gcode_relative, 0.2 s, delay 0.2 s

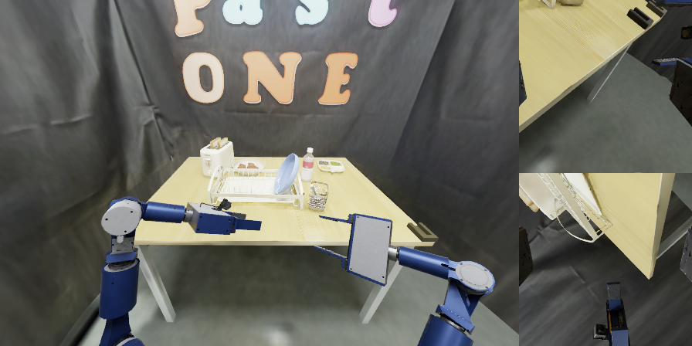R 509 -200 106, 63 73 -28, -61 24 -75, 86. L 515 27 147, 34 -83 -44, -76 -52 39, 86. Base. Head 0 28. Camera 110 -1 528, 88 -1 -47, 0 -100 1

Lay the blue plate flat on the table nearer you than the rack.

M100 (base) 9.1 -4.4 0.0
